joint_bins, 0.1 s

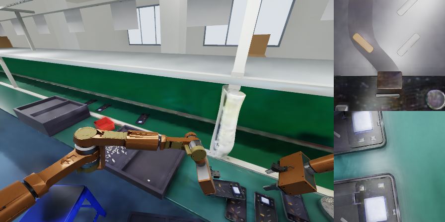R joints 125 -60 -62 -110 62 112 -31, 569 -419 119, 32 43 -84, 80 -60 -1, 84. L joints -16 100 3 -58 -96 57 12, 574 -183 74, -3 -37 -93, -100 8 1, 79. Base. Camera 201 2 660, 88 1 -48, 0 -100 -2

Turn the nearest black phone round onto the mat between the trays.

121 129 138 129 125 124 130 255 126 125 136 114 144 122 84 117 128 128 128
